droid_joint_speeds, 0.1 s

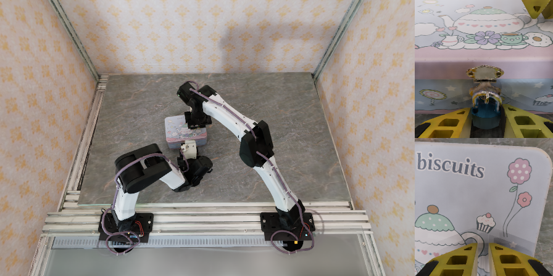R joints 43 140 135 -75 1 31, 379 44 88, 14 12 -98, 21 -97 -9, 7. L joints -56 113 36 36 -60 -37, 307 80 26, 93 14 -34, 14 -99 -2, 23. Camera -169 3 955, 49 -1 -87, -1 -100 0

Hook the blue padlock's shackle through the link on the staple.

[0.00, 0.00, 0.00, 0.00, 0.00, 0.00, 0.94, 0.00, 0.01, 0.00, 0.00, 0.00, -0.01, 0.87]
